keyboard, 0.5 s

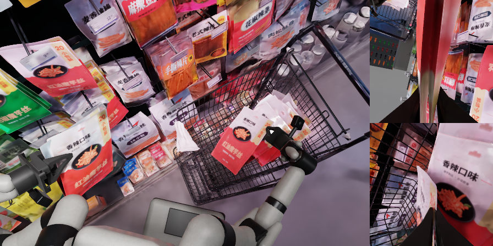R 219 1056 355, -31 62 72, 68 67 -29, 2. L -378 651 167, 58 52 63, -80 22 55, 16. Camera 1954, -10 93 35, 99 11 0

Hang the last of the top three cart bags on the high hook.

R> a11 r17 w19 k2 e6 j1 x2 L> x6
